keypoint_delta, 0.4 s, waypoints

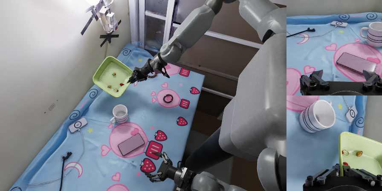R -83 816 588, -71 70 -10, -70 -70 13, 8. L 26 851 161, -71 57 42, 51 0 86, 89. Camera 979, 0 85 52, 100 -1 0

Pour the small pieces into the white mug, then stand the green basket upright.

R493502456486487522499496509
